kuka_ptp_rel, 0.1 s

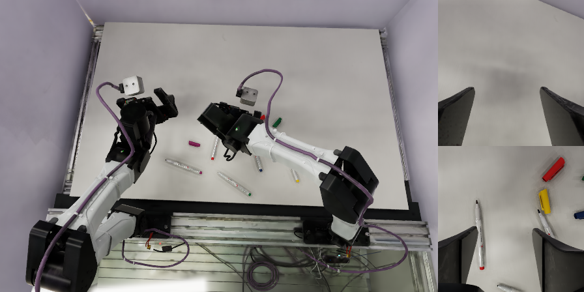R joints 55 115 87 -43 35 62, 310 11 86, 64 -11 -76, -21 -98 -4, 69. L joints -12 67 30 18 -13 -23, 363 250 158, 95 2 -32, 13 -94 31, 85. Camera 3 47 880, 29 2 -96, 4 -100 -1

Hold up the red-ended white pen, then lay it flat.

R: PTP_REL {A1 0.82, A2 1.89, A3 2.58, A4 -1.50, A5 -0.27, A6 0.48}
R: GRIP(64.9)
